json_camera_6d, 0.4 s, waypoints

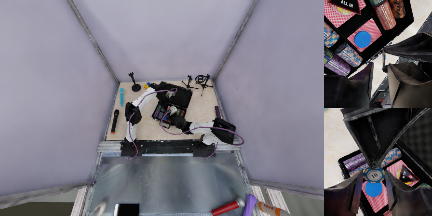R 45 39 929, -55 -63 56, 83 -51 23, 38. L 31 9 932, 51 58 64, 50 40 -77, 27. Camera 978, -4 -49 -87
{"right": {"position": [0.045, 0.039, 0.929], "rotation": [-0.141, -0.586, -0.798, 0.826, -0.514, 0.232], "gripper": 0.038}, "left": {"position": [0.031, 0.009, 0.932], "rotation": [0.699, -0.710, 0.087, 0.502, 0.401, -0.766], "gripper": 0.027}}

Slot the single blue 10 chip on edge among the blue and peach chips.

{"right": {"position": [0.045, 0.039, 0.928], "rotation": [-0.141, -0.586, -0.798, 0.826, -0.514, 0.232], "gripper": 0.032}, "left": {"position": [0.037, 0.015, 0.933], "rotation": [0.702, -0.709, 0.062, 0.492, 0.420, -0.763], "gripper": 0.027}}
